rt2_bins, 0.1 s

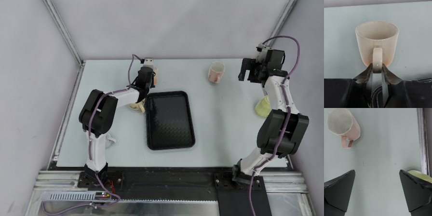R 448 -389 206, 76 -1 -65, -7 -99 -7, 86. L 519 107 105, 90 -5 -43, -6 -100 -1, 14. Camera -178 4 947, 52 3 -86, 2 -100 -2

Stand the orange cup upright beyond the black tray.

0 117 110 121 126 128 119 1 128 128 128 128 129 128 255
